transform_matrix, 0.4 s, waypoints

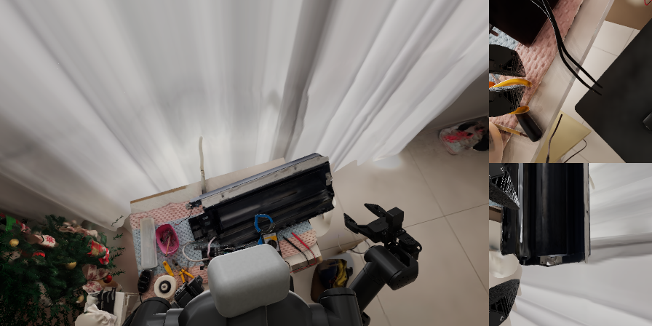R 370 -436 213, 74 34 -58, 38 -92 -5, 92. L 136 192 20, 29 3 -96, -62 77 -17, 10. Camera 74 10 1312, 41 -3 -91, -3 -100 1
right matrix: 0.556 0.379 0.739 0.370 0.183 -0.924 0.337 -0.436 0.811 -0.052 -0.583 0.213; gripper: 0.092
left matrix: -0.730 -0.617 0.294 0.136 -0.638 0.770 0.031 0.192 -0.245 -0.166 -0.955 0.020; gripper: 0.010

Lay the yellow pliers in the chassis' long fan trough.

left matrix: -0.812 -0.548 0.202 0.134 -0.565 0.824 -0.033 0.198 -0.149 -0.141 -0.979 0.041; gripper: 0.000
